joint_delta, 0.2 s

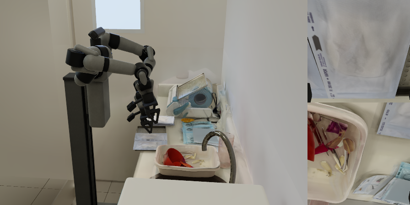R joints -50 100 -43 -130 -79 -60 -10, 335 -317 223, 25 7 -97, -25 97 1, 89. L joints -72 14 -98 -112 -41 17 -69, 297 -107 69, 27 0 -96, -4 100 -1, 82. Camera 463 -1760 829, -8 94 -34, 100 9 0

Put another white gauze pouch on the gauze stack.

R500500500500500500500499 L502495504502506504493501
